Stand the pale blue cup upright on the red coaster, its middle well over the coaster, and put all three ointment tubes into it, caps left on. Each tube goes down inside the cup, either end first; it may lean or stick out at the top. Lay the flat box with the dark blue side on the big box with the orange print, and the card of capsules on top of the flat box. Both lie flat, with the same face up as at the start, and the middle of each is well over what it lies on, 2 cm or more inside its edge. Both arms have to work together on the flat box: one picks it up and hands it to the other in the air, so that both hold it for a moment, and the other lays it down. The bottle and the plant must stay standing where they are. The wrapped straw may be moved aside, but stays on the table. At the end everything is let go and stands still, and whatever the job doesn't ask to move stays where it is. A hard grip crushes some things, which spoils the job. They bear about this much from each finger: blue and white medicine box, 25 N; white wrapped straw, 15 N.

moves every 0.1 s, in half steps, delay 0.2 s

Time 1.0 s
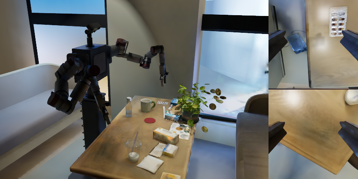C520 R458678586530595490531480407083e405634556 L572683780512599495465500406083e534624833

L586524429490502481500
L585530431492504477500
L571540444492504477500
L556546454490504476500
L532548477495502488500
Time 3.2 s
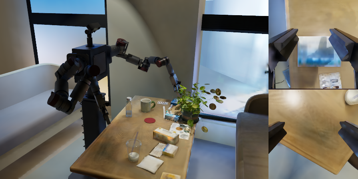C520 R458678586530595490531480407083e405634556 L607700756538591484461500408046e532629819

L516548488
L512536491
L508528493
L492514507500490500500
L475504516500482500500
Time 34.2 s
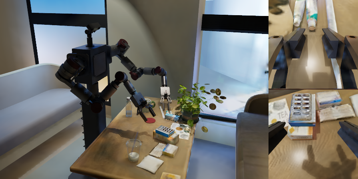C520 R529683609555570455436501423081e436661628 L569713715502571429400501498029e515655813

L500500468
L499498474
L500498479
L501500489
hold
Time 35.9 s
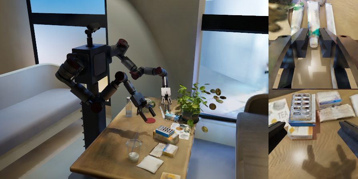C520 R529683609555570455436501423081e436661628 L569711706501570428400500498017e516652808

L487430548508536454494
L479428537512548438490
L470426524515552437490
L463424516517552438490
L461420508517554438490
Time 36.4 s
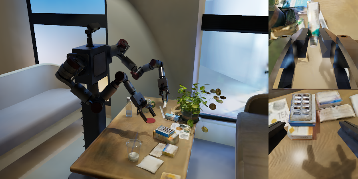C520 R529683609555570455436501423081e436661628 L564692716507573432412537530017e517652818

L457422503518554439490
L452424500520554440490
L448428498522556441490
L446436497524558442490
L443440495524560442490e535438474
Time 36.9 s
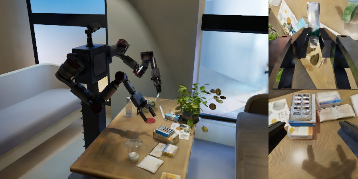C520 R529683609555570455436501423081e436661628 L551673718517577439472563572017e524644819

L442454497525560443490e531438469
L443466502530562443490
L445484508529556450490
L447496512526550455490
L457512515516532472490
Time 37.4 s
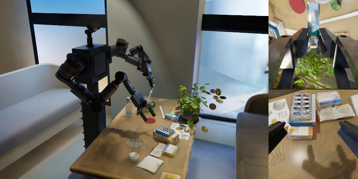C520 R529683609555570455436501423081e436661628 L536661719527580447547537580017e531630812

L466520515508516486490
L482514511505506496490
L495504502
hold
hold
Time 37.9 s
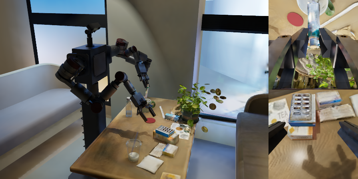C520 R529683609555570455436501423081e436661628 L527664722531581450570517570017e531628808

hold
L510506490
L522512478
L512536484
L498556492
L485574498
L478584502
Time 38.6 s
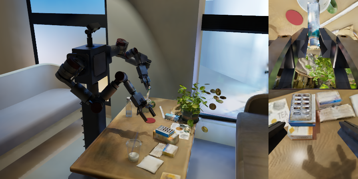C520 R529683609555570455436501423081e436661628 L529669718531581449569518570017e530630809

L482572504
L486556504e474542517
L489540503e477536512
L489532503
L496516500
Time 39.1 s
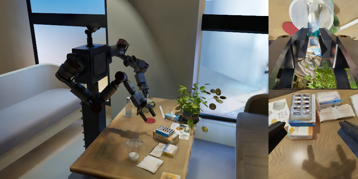C520 R529683609555570455436501423081e436661628 L526685719531581450569517571017e525641814

L499506502
L500500500
hold
L500500500501502498514
L500500500501502498509
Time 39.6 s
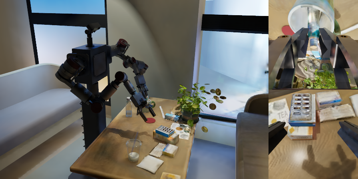C520 R529683609555570455436501423081e436661628 L525688719531581450569517571017e523643815

L500498500500500500505
hold
L492486509e494508499
L487472518e494508494
L487462523495494504500
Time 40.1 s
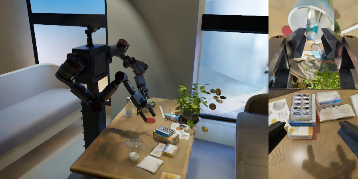C520 R529683609555570455436501423081e436661628 L525688720531581450569517570026e523644815

L491458525493490508500
L506472517485474522500
L517486510478456536500
L537500507473446544500
L552506502470440549500
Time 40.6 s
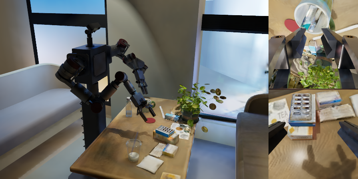C520 R529683609555570455436501423081e436661628 L524679724530580447555531578026e522646816

L564516501472438553500e465540529
L571520496474440554500
L574526491474442554500
L579528487475444552500
L580532485476444555500
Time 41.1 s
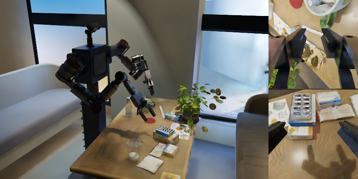C520 R529683609555570455436501423081e436661628 L541682724524577441484563576026e515654823

L580530481477446556500
L576532479479446557500
L575530473477446556500
L567532471479446557500
L561532470482444561500e520480465
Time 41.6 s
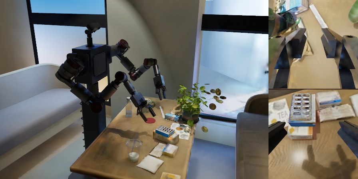C520 R529683609555570455436501423081e436661628 L563692720516575435420548535026e513657819

L548528468483452555500e520478465
L538526469487458548500
L520526468493476528500
L510522466496496507500
L502510480
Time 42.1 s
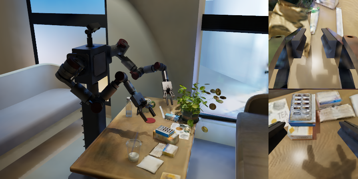C520 R529683609555570455436501423081e436661628 L576701713511572431401503488026e516653810

L499498493
hold
hold
hold
hold
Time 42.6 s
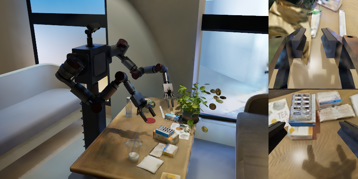C520 R529683609555570455436501423081e436661628 L577704710510571430401501487026e516652807

L501506487
L501516473
L503524463500502500500
L503530454500504500500
L503526463
L500520475500504500500
L502518485
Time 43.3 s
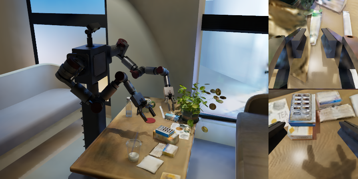C520 R529683609555570455436501423081e436661628 L578710702509571430401501488026e517648800

L502512488
L501508494
hold
hold
hold
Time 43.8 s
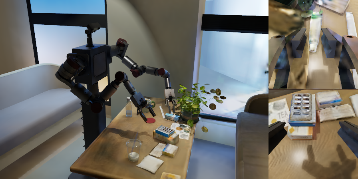C520 R529683609555570455436501423081e436661628 L579713699508571430400501490026e518645796

L500500500500500500493
L500500500500500500493
L499502502500500500487
L500504500500500500488
L499488513500500500491
L497470526500500500492
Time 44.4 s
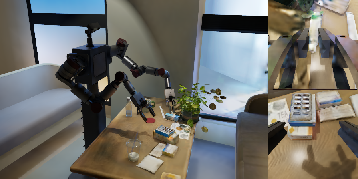C520 R529683609555570455436501423081e436661628 L579713698508570429401501490014e518645797

L491460536504514484495
L487452543510526466495
L478448538516540452490
L472446533523554439490
L465440526524556438490
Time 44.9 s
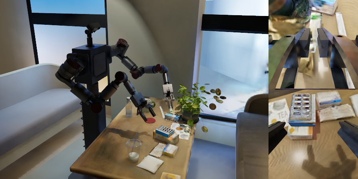C520 R529683609555570455436501423081e436661628 L575702705510572431402519505012e517650803

L458436525525556440490
L452434524527556444490
L449432522526556446490
L445434517528558447490
L440438517531560449490e533454498
